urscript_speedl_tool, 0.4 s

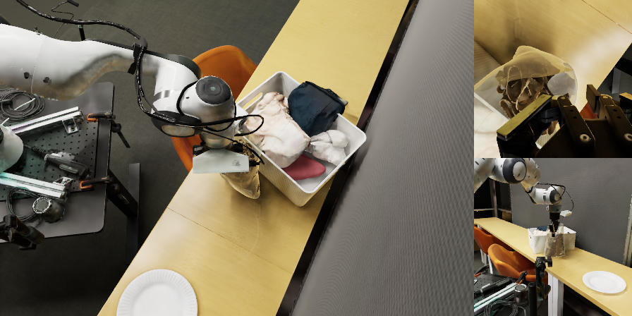R -49 868 420, -1 100 1, -100 -1 -5, 31. Camera 1059, 0 89 45, 100 0 0

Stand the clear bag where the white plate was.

speedl(in_tool([-0.001, 0.000, 0.001, 0.01, 0.01, 0.00]), a=5)
rq_move(167)
